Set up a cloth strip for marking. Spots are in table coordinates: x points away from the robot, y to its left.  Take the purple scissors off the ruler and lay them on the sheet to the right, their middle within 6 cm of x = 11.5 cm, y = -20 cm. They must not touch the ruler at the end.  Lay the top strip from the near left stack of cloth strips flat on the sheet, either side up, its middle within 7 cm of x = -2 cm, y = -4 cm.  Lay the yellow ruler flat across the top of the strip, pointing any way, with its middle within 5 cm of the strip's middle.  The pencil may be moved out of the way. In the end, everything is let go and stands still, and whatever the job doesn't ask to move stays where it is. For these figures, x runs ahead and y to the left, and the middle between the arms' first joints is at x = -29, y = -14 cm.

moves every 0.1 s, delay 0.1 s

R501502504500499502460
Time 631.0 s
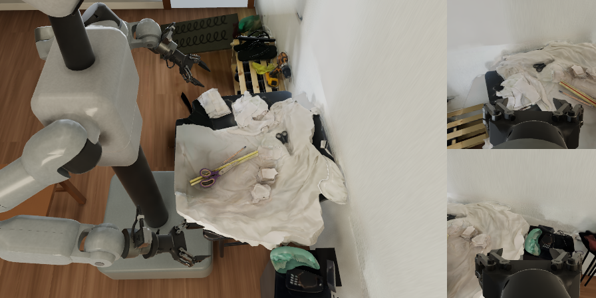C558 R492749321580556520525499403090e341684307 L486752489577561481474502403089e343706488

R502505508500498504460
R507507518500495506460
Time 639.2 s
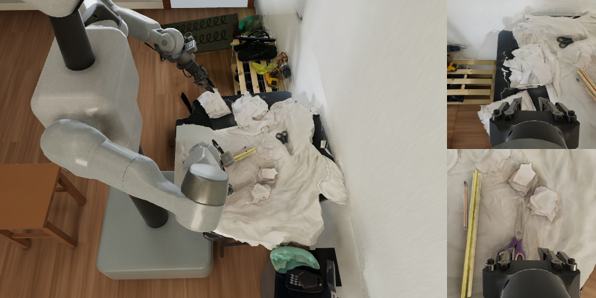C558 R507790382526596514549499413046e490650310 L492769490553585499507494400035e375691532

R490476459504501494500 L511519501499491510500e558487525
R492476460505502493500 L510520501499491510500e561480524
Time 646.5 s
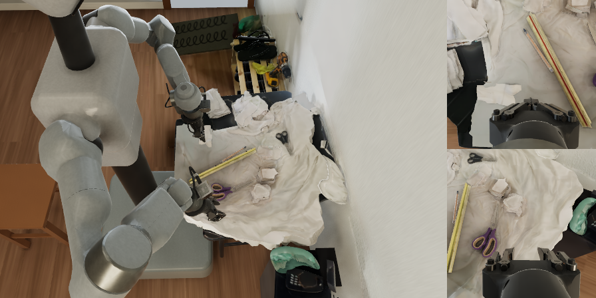C558 R502774356541588523548500412047e454642277 L482792438519598501505500400000e434718521

hold
hold
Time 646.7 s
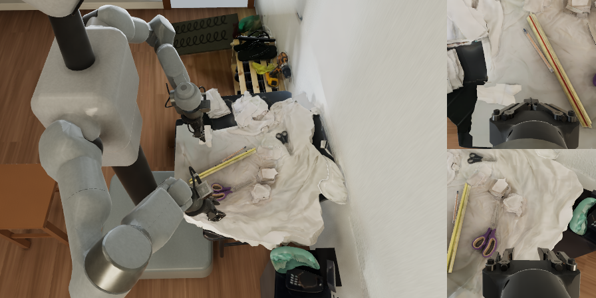C558 R502774356541588523548500412047e454642277 L482792438519598501505500400000e434718521

hold
hold
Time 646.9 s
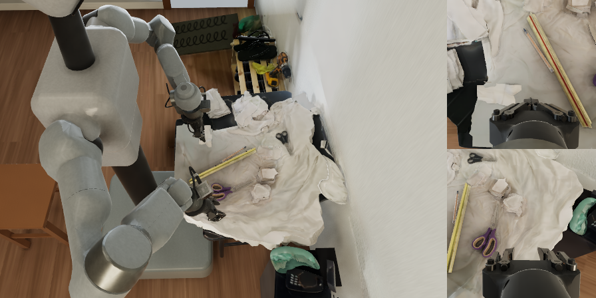C558 R502774356541588523548500412047e454642277 L482792438519598501505500400000e434718521

hold
hold
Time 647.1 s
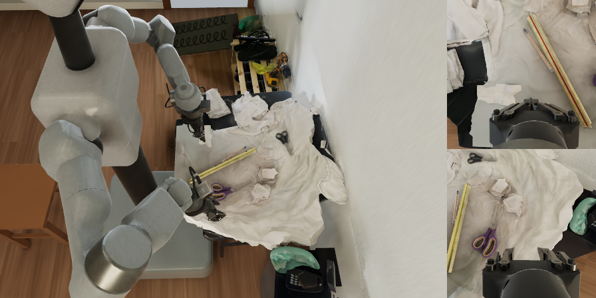C558 R502774356541588523548500412047e454642277 L482792438519598501505500400000e434718521

hold
hold
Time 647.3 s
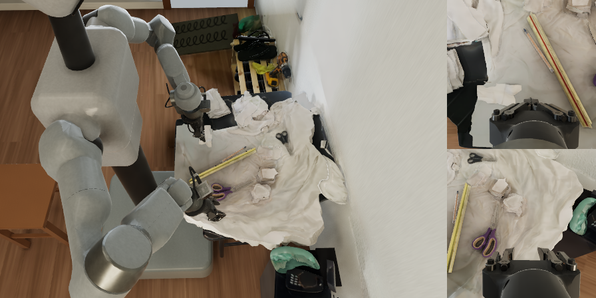C558 R502774356541588523548500412047e454642277 L482792438519598501505500400000e434718521

hold
hold
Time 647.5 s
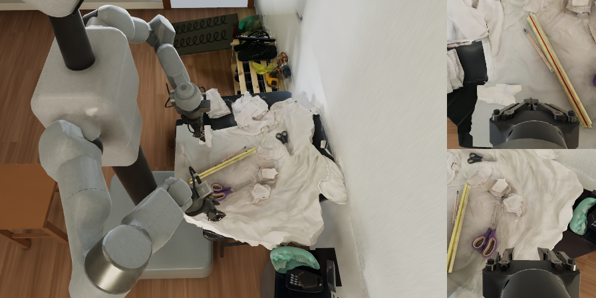C558 R502774356541588523548500412047e454642277 L482792438519598501505500400000e434718521

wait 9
L499503503500501500534
L498506506500502500534
L495513511500504501527e504483512
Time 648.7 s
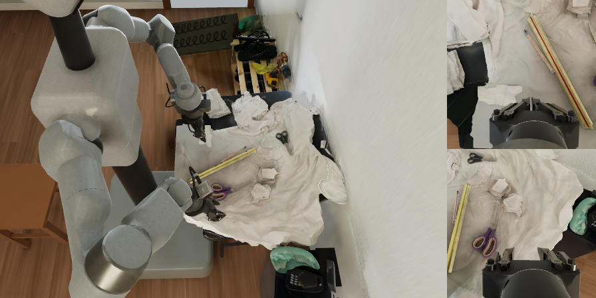C558 R502774356541588523548500412047e454642277 L483793439519598501504500400015e434717522

L492519515500505502509e504479515
L496521516501505501500
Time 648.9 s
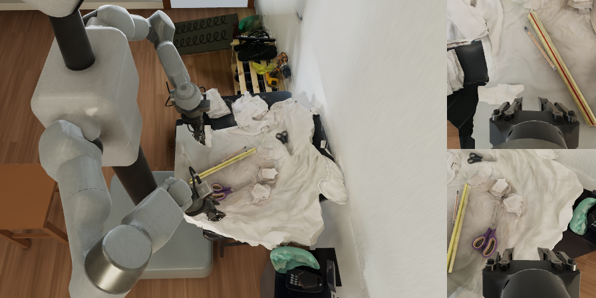C558 R502774356541588523548500412047e454642277 L482796441519598500501499400032e434714524

L497522511501504501500
L497518505
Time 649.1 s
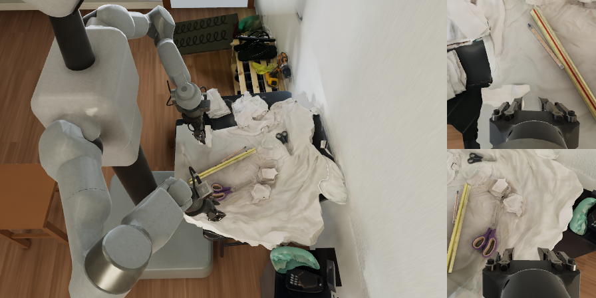C558 R502774356541588523548500412047e454642277 L482800444519598500498500400033e434712526

L497514503e507496501
L497507499e507496501
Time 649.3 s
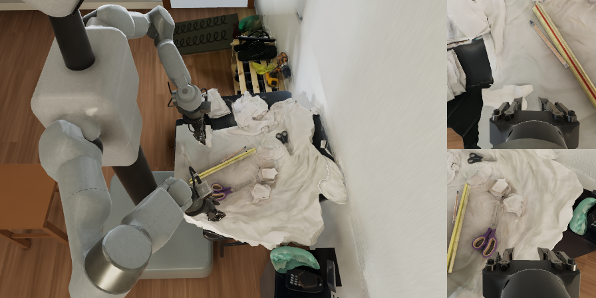C558 R502774356541588523548500412047e454642277 L481803445518598500497501400033e434712527

L499502500
L498501499
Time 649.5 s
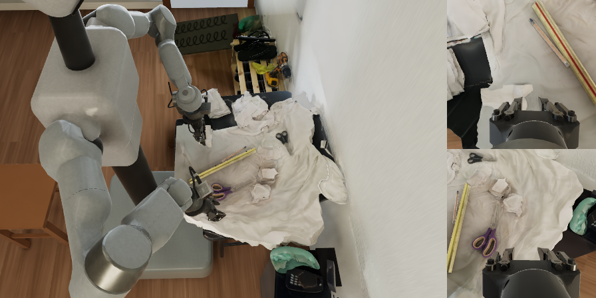C558 R502774356541588523548500412047e454642277 L481804445518598500497501400033e436711527

L498501499
L498501499
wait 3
L500502499
L500504499
L500506498499501501500
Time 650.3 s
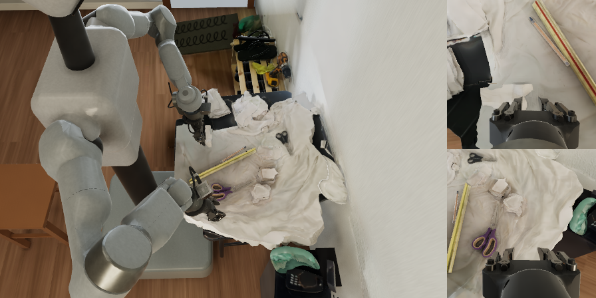C558 R502774356541588523548500412047e454642277 L481804445518598500497501400033e436711527

L499506498e507496500
L499506499e508496500
